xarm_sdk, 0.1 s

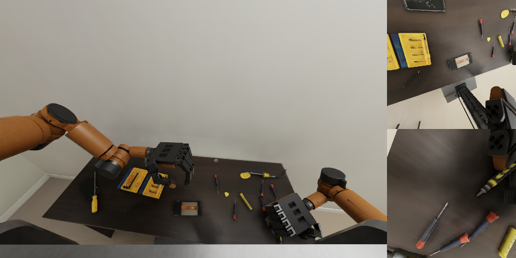R 260 -398 10, 4 14 -99, -23 -96 -14, 26, tips -95 -79 144, -88 -102 143, -63 -119 143, -37 -90 43, -19 -109 35. L 369 58 258, -47 -19 -86, 37 -93 0, 43, tips -95 76 147, -99 119 151, -75 137 150, -37 91 43, -19 109 35. Base. Camera 93 1 804, 75 0 -66, 0 -100 0
right.set_servo_cartesian([260.5, -398.3, 9.9, -171.9, -0.3, -13.8])
right.set_gripper_position(147)
right.move_thumb(-95.5, -79.0, 143.7)
right.move_index(-87.6, -102.3, 143.0)
right.move_middle(-63.2, -119.2, 143.2)
right.move_ring(-37.0, -90.3, 43.5)
right.move_little(-18.9, -109.2, 34.7)
left.set_servo_cartesian([368.5, 57.8, 257.6, 179.9, 30.2, 21.8])
left.set_gripper_position(243)
left.move_thumb(-94.7, 76.1, 147.0)
left.move_index(-98.7, 119.3, 150.9)
left.move_middle(-74.5, 137.0, 149.6)
left.move_ring(-36.8, 90.6, 42.9)
left.move_little(-18.5, 109.3, 35.4)
base.move(0.0, 0.0, 0.0)

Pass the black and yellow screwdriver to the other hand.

right.set_servo_cartesian([260.8, -398.7, 8.1, -171.9, -0.4, -13.8])
right.set_gripper_position(75)
right.move_thumb(-95.8, -79.9, 142.8)
right.move_index(-85.8, -99.5, 141.0)
right.move_middle(-55.5, -106.4, 136.3)
right.move_ring(-37.0, -90.3, 43.3)
right.move_little(-18.8, -109.1, 35.0)
left.set_gripper_position(238)
left.move_thumb(-94.7, 75.8, 147.3)
left.move_index(-98.1, 118.4, 150.8)
left.move_middle(-74.1, 136.4, 149.5)
left.move_ring(-36.8, 90.6, 43.0)
left.move_little(-19.0, 109.7, 34.6)
base.move(-0.1, 0.1, 0.0)
